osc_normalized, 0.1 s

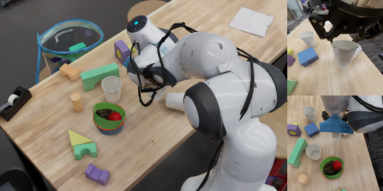R 515 -186 115, -3 -37 -93, -100 3 2, 77. Camera -187 394 1130, 52 -35 -78, -56 -83 0

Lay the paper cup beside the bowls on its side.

[0.013, -0.045, -0.022, 0.110, 0.003, 0.002, -0.72]
